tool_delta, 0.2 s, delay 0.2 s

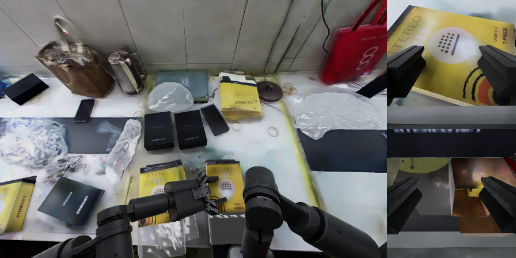R 115 572 -196, 2 82 -57, 100 0 2, 64. L 76 566 72, 74 63 23, 29 0 -96, 60. Camera 635, -2 87 49, 100 3 0

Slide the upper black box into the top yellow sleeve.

R515495505500500500505 L500500500500500500501
